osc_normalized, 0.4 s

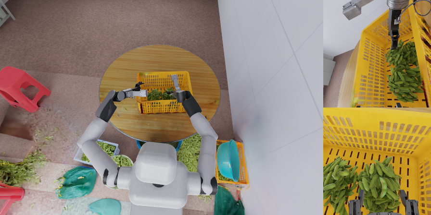R 715 -50 183, 64 19 -74, 28 -96 0, 69. L 648 180 279, 69 -49 -54, -68 -17 -72, 70. Camera -107 -1 1309, 51 2 -86, 9 -100 2

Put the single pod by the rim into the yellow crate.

[-0.163, 0.003, 0.367, -0.006, -0.003, 0.008, -0.99, 0.000, 0.000, 0.000, 0.000, 0.000, 0.000, -1.00]
